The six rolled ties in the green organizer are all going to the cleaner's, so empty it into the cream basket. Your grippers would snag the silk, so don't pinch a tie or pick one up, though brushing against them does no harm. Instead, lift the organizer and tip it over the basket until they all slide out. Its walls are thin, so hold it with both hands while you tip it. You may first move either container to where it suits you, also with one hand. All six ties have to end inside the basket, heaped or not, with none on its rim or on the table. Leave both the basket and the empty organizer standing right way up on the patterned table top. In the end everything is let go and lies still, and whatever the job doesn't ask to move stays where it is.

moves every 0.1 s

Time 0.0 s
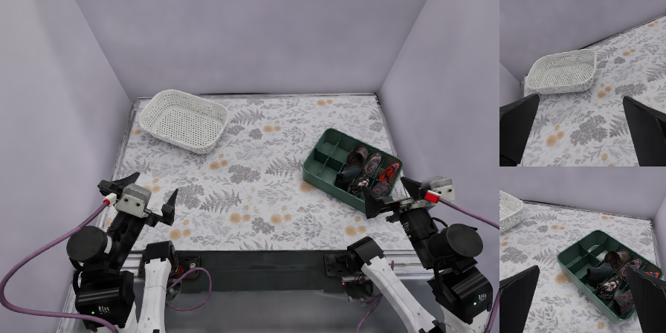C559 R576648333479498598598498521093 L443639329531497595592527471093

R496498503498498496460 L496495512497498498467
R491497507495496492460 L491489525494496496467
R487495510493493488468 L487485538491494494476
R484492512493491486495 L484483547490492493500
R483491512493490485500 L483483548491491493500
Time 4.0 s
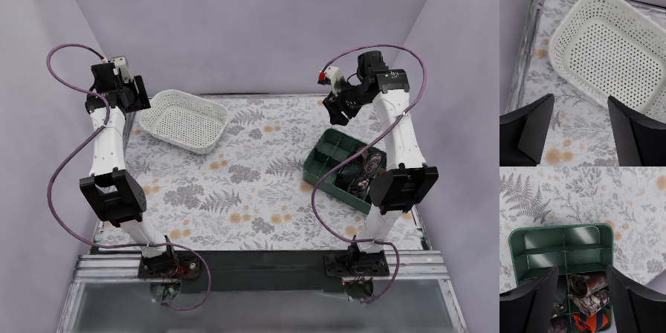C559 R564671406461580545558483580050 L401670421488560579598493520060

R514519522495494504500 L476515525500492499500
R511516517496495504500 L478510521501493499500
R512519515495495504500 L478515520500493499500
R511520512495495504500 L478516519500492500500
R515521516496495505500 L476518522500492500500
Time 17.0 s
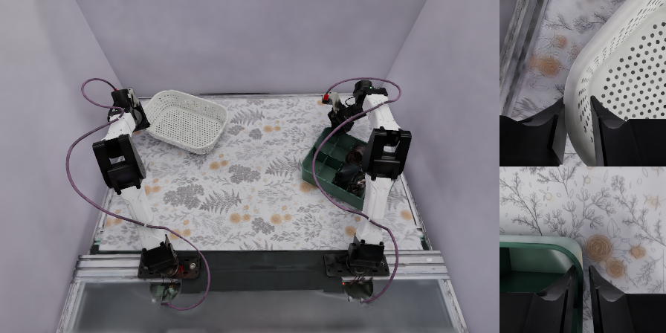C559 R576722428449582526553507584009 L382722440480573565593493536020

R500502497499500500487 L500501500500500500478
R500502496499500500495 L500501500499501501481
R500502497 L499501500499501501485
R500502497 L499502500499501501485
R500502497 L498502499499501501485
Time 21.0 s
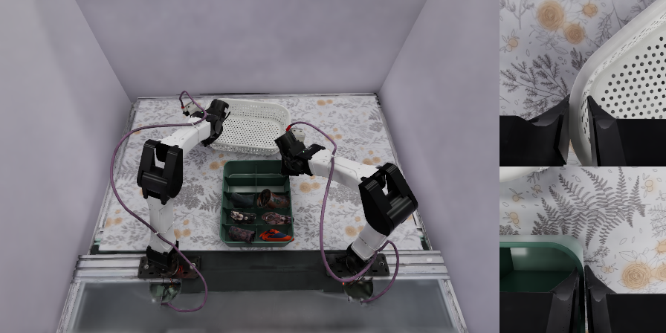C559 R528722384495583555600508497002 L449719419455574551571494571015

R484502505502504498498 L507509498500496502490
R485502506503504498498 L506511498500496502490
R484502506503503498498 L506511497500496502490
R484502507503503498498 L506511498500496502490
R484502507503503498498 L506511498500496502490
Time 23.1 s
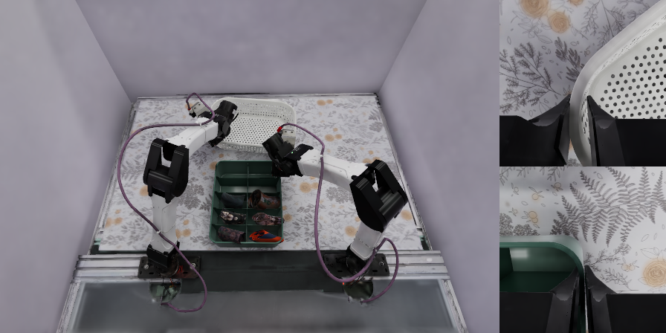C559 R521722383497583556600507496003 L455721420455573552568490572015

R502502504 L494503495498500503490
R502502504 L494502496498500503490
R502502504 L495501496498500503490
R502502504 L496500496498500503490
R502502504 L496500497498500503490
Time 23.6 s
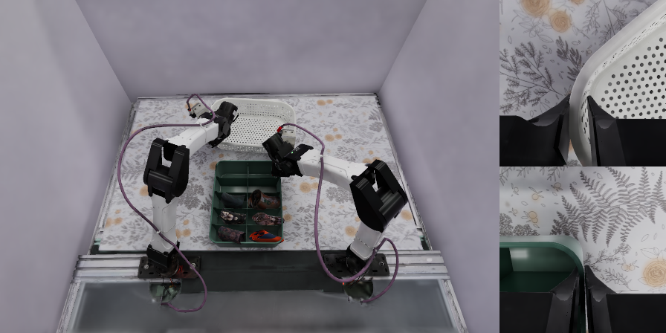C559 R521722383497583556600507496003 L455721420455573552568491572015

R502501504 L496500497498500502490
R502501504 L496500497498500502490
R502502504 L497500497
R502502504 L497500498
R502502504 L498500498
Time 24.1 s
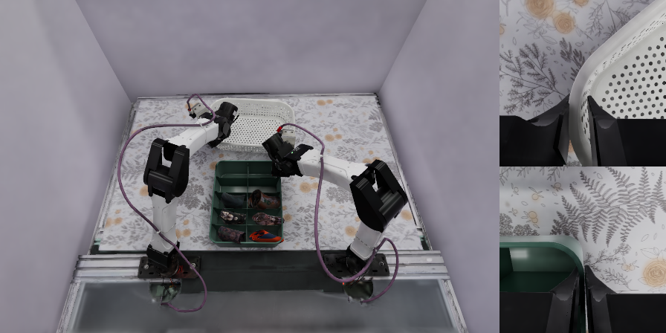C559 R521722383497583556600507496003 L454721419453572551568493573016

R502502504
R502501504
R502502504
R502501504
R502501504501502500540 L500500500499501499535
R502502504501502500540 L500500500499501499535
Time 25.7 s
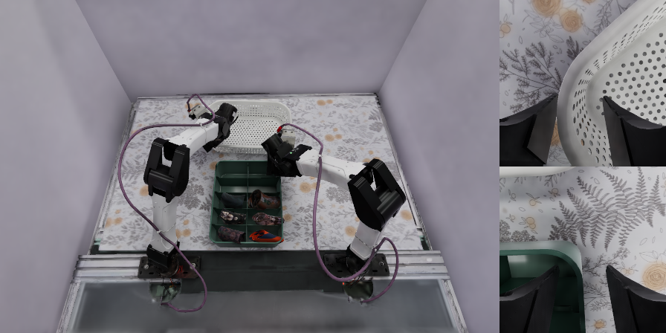C559 R522722384499582557600506494049 L453723418452573549568496573049

R499482493 L508468495
R500470490 L511448486499502501500
R500460488 L513433477497503501500
R500456483497500500500 L513441465491508500500
R502459477494500499500 L509455457486513499500
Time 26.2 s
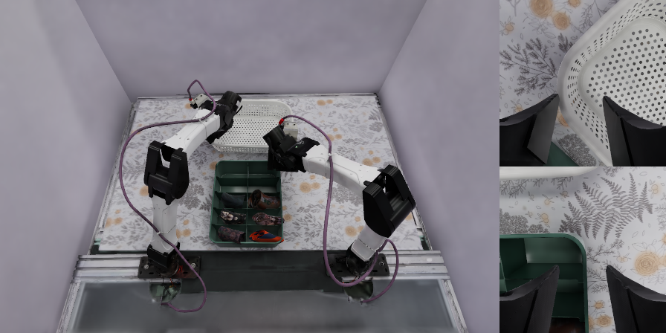C559 R521709382496581559600508495049 L459707416456574551570493571049

R504474474488498498500 L503478450480517499500
R505487472483497497500 L500493448476521500500
R505500471479496497500 L501501449475523499500
R505507472478496497500 L500503447474524499500
R504512474476496497500 L500504446475525498500
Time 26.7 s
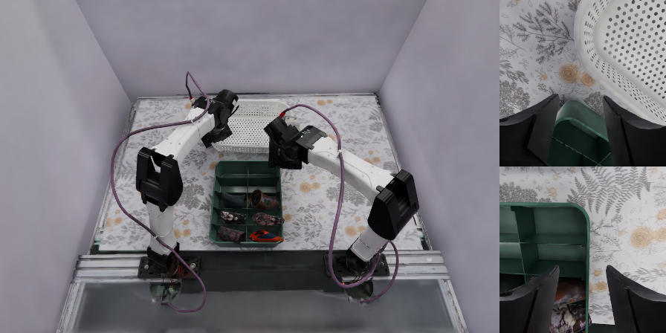C559 R521699375493587548600508500049 L462703403471586541583501556049

R505516477475497496500 L500502446475525497500
R505517479475497496500 L499502445476526496500
R504515479475497497500 L499500446477525495500
R503513479475497498500 L498501446477525494500
R503512480476498498500 L497500446478525493500
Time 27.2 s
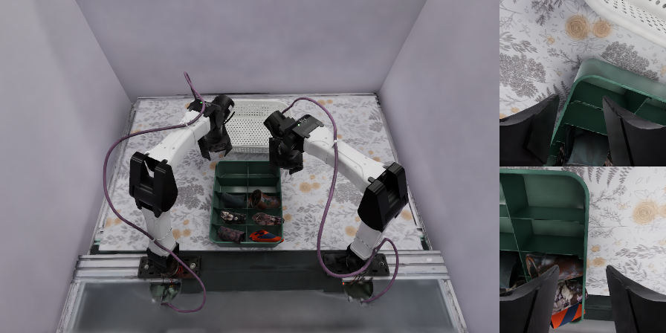C559 R521700370492596527600508502049 L465704388487596526595504532049

R503512481476499498500 L497499449479524493500
R503513482478499498500 L497499452481522493500
R503512483480499498500 L497498458483519494500
R503511486484500498500 L495498467487514496500
R502511490486500498500 L494498471488512497500
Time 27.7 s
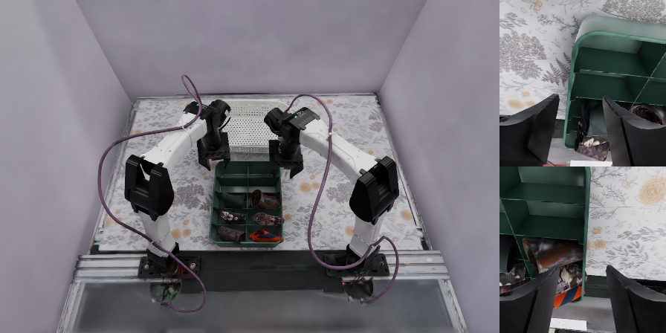C559 R522701367492599511600508502049 L466705378499599512599499513049

R501511494488501498500 L493499473490510497500
R501512497489501497500 L492499473490509497500
R501513497489501497500 L492499474491509498500
R501512497490501497500 L493497475491508498500
R502511497490501498500 L493498476491508498500
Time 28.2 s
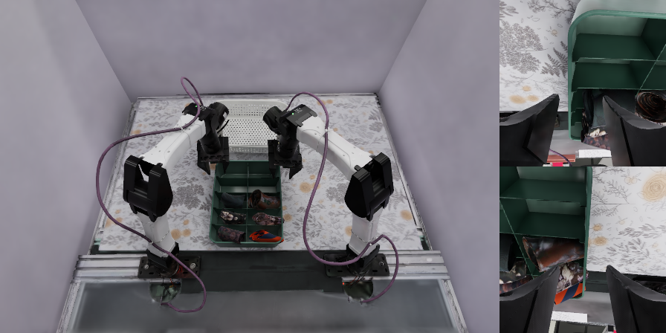C559 R521701367492600506600508502049 L466705373504600505600496506049

R502511497490502498500 L493498475491508498500
R502511497491502498500 L492498478492507499500
R502511496492501497500 L492497481494506499500
R502511496492501497500 L492496484495504500500
R502510496493501497500 L492496485495504500500
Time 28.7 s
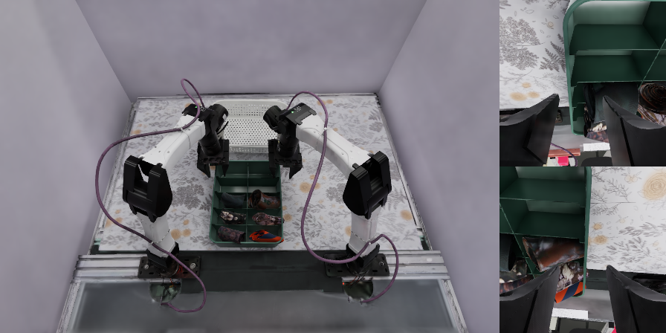C559 R521702367492600503600508501049 L466705371506600501600494503049

R502510496493501498500 L492497485495503500500
R502509496494501498500 L492497486496503501500
R502506497496501499500 L493497487496503501500
R501502498 L495497491497502501500
L498499495
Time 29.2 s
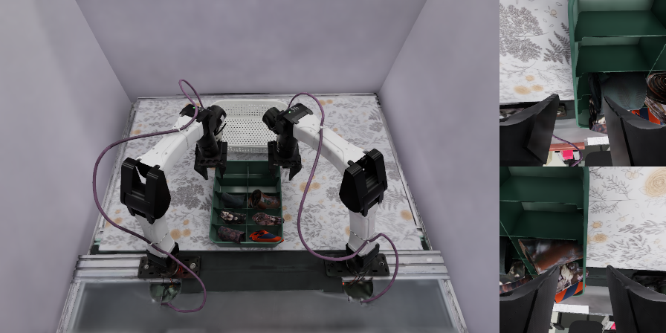C559 R521704367494600498600506500049 L465704368505600498600495500049

L499501498
hold
L501501501
L501501502
L501501502
L501501502
L501501502
L501501501
L501501501
L501501501
L500501501
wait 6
R501512500495500500500 L499513503496501500500
R501523501491500500500 L497524504492502500500
R501524501491500500500 L497524503492502500500
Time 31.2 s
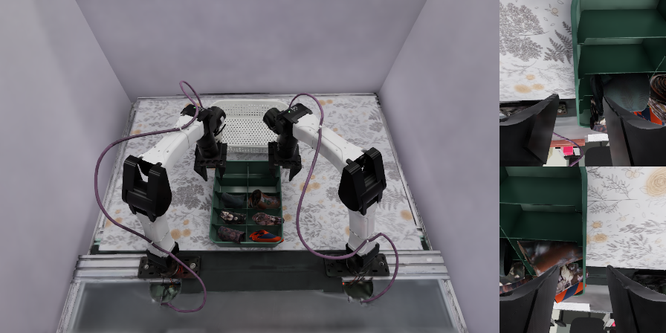C559 R522707367494600494600506498049 L464707368505600493600495501049

R500528500491499499500 L498526502492503500500
R499525498494498500500 L499523500494503499500
R498524498495498501500 L500522500495504498500
R499522498495498501500 L499520499496503499500
R499520499497498501500 L499518499497503499500
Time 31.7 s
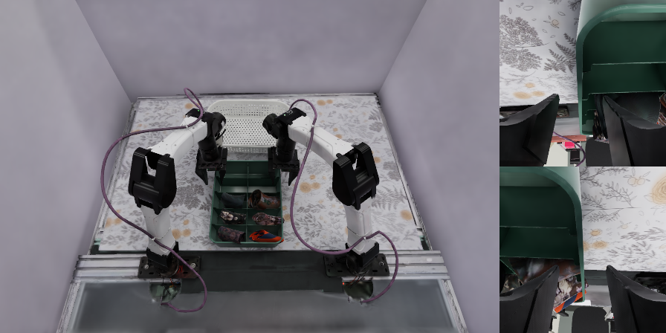C559 R522714367495599487600505497049 L463715368504599486600495500049

R500518499498498501500 L500515499499503499500
R500516498 L500513499
R499515499 L500514499
R499515499 L500513499
R499515499 L500514499
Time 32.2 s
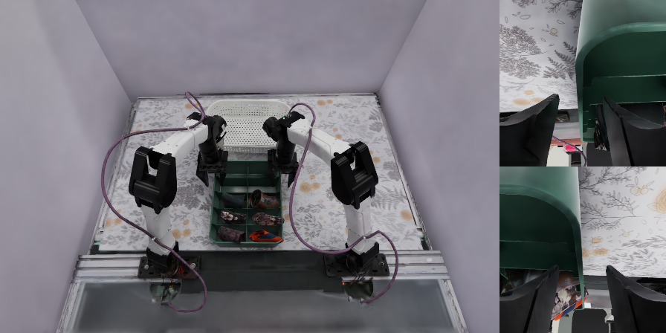C559 R522718367495599487600505497049 L463719369505599487600495500049

R500514499 L500512499
R500511498 L500509499
R500509498 L500506498
R500507498 L500504498
R501506498 L499504497
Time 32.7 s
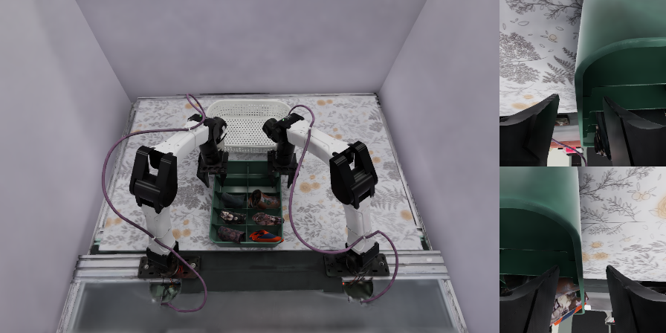C559 R521720367494599487600505497049 L463721369505599487600495499049

R501506497 L500503497
R501506497 L500502498
R501505497 L500501499
R500504498
hold
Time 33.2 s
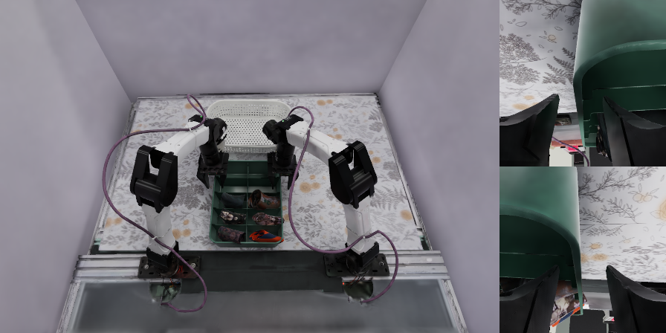C559 R522721367495599486600505499049 L463722368505599485600494498049

hold
hold
hold
hold
hold
R500500500500500500460 L500500500500499500460
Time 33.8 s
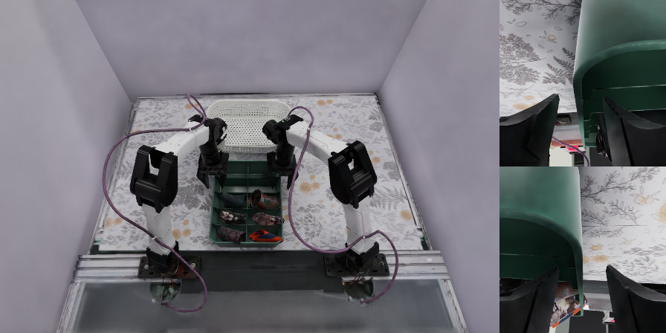C559 R521721367494599486600506499044 L463722368505599485600494498044

R500500500500500500460 L500500500500499500460
R500500500500500500461 L500500500500499500462
R500500500500500500488 L500500500500499500489
R501500500500500500495
hold
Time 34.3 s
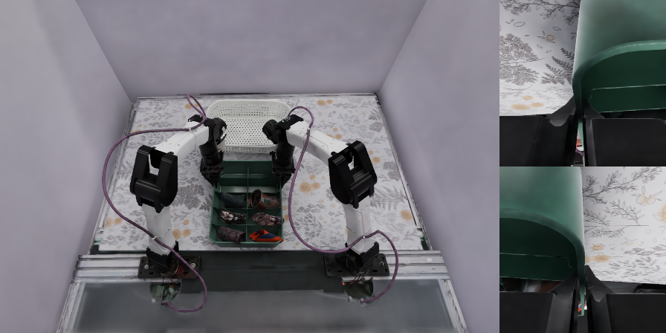C559 R521721367493599486600507499003 L464722368506599485600494498003

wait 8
R502486501505500499498 L499486501504500501498
R504473504509501498498 L498473502508500501498
R506454507517501496498 L497454506516500502498
R509434511524501495498 L495434510523500502498
R509419515529501495498 L494419513528500503498
R509412515531501495498 L494413514530500502498
R509416513529501495498 L495418512528500502498
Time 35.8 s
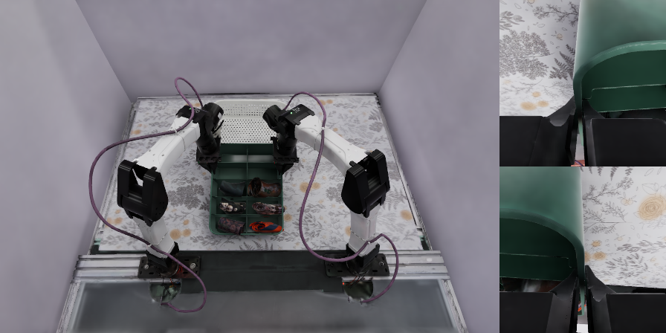C559 R521702373493599513600507501003 L463702374507599513600494497003

R509422511527502495498 L495425512526500502498
R509426514527502495498 L496429515527500502498
R508426517528501496498 L497429519528500502498
R507426522530501497498 L498430524530500501498
R506426525532500498498 L498428528532500501498
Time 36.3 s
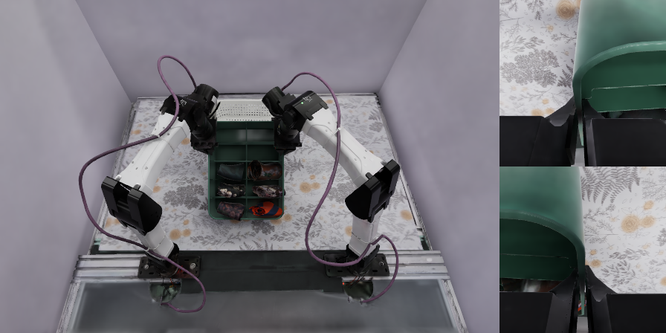C559 R521681380495592539600505502003 L463681380506592538600495496003

R506427530533500498498 L499430533533501500498
R504427535535500499498 L500430538535501500498
R502427542537500500498 L502430546537501500498
R499428548538499501498 L501430551538501500498
R497429555539498502498 L501431557540501499498
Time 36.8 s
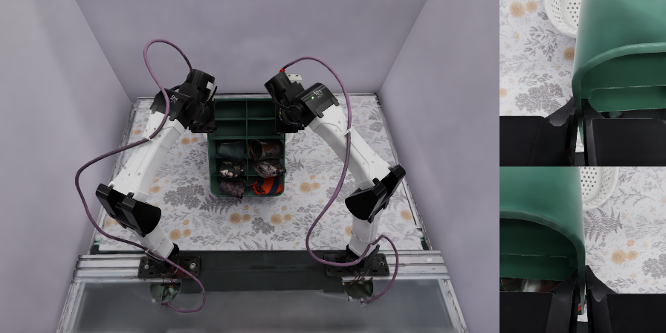C559 R522666391496577563600502504003 L464666391506578562600496495003

R497440544532498502498 L502442547533502499498
R495438548533498503498 L504440552534502499498
R495442550532499504498 L505444554533503499498
R496443556533499504498 L505445561535503499498
R494445558533498504498 L506447564534503499498
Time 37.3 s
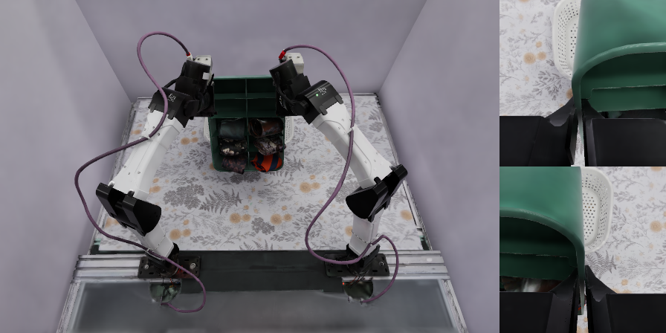C559 R522657405494560580600501506002 L464658405507561579600496494003

R494453561531499504498 L506454566533503499498
R493459562530499504498 L505460566531502500498
R493461563530499504498 L503462566531502500498
R492461547526499504498 L503462551527502500498
R493460546526499504498 L503461549527502500498
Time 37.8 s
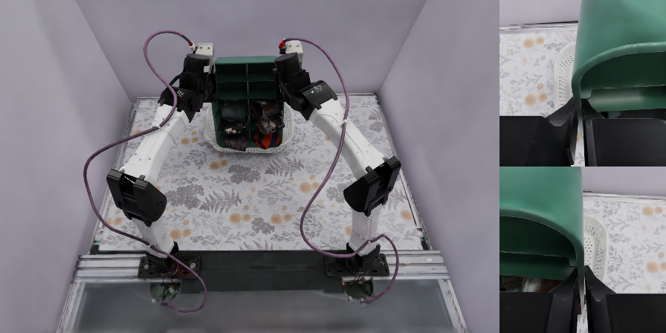C559 R522657423494546589600500506002 L465658424508547588600497493003

R493459546526499504498 L502459549528502500498
R495459550527499504498 L502458552529502501498
R494460544525499504498 L503460547526502501498
R495463537522499504498 L502464541524502501498
R495462530520499504498 L502462533522501501498
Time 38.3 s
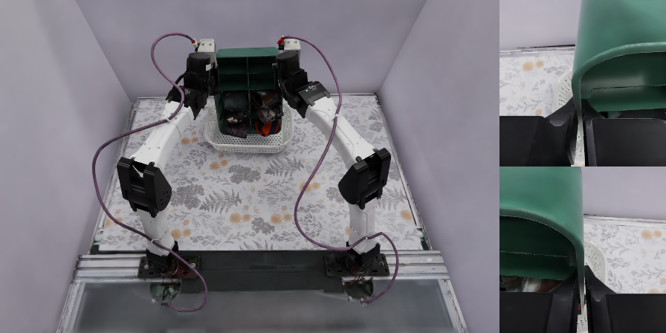C559 R523660436495537593600498506002 L465661437508538592600497493003

R496460526520499504498 L500459529521501502498
R495459524519499504498 L500459526520501502498
R495459521518500504498 L500458524520501502498
R495457519518500504498 L499456522519501503498
R496454517519500504498 L499453520520501503498
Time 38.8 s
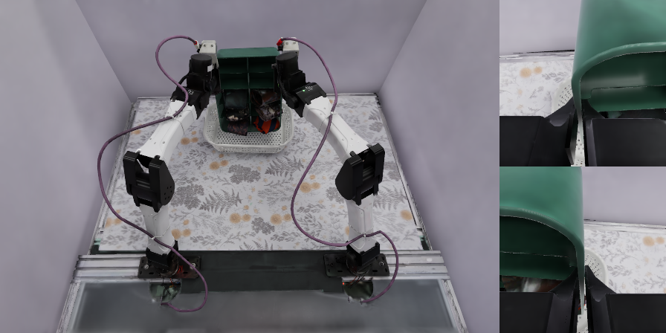C559 R523665442495535593600498506002 L465666442508537593600497493003

R497451516519500504498 L499451519520501503498
R497449516519500503498 L499449519520501502498
R497450516519500503498 L498450518520501503498
R496449514518500504498 L498449516519501503498
R496447511518500503498 L498448514519501503498
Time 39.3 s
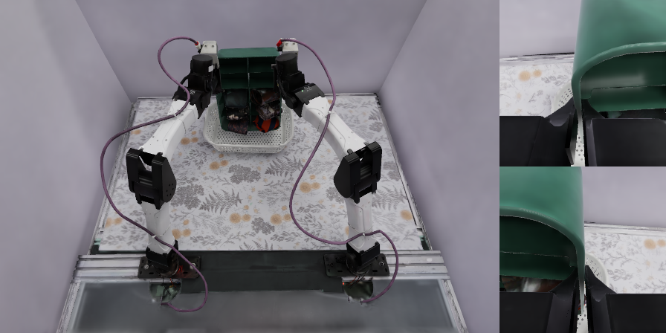C559 R523667444495534594600498506002 L465668445508536593600497493003

R496445509518500503498 L498445512519501502498
R497443508518500503498 L499444511520501502498
R497443508518500503498 L498444511520501502498
R497443508518500503498 L499443511520501502498
R497446508518500504498 L499446510519501502498
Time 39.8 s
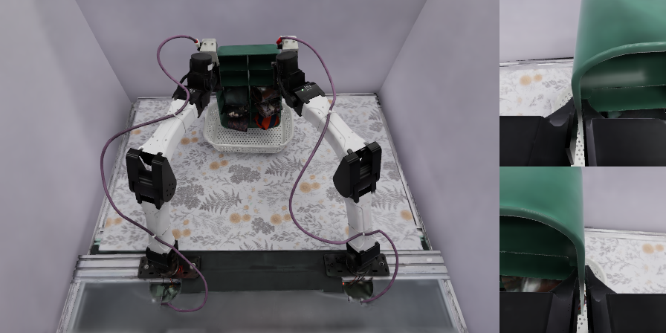C559 R523663446495530595600497506002 L465664446508532594600497493003

R498454506515500504498 L498454508516501503498
R499467504511500504498 L498468505512500502498
R500478501507500503498 L499480502508500502498
R500485500505500503498 L499486501505500501498
R499488498503500503498 L499491499504500501498
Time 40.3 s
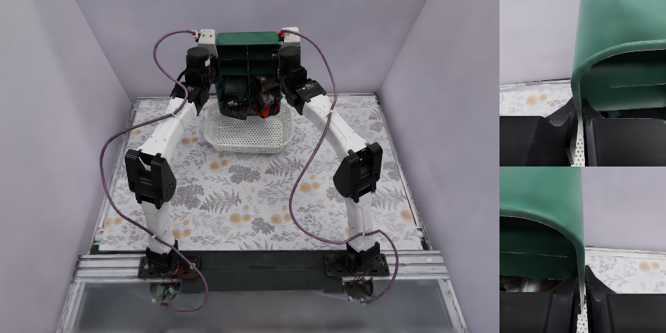C559 R523655448495520598600498506002 L465655449508521597600500491003

R499491497 L499494498
R499494497 L499496498
R500495497 L499499497
R500496496 L499500497
R500496496 L499501497
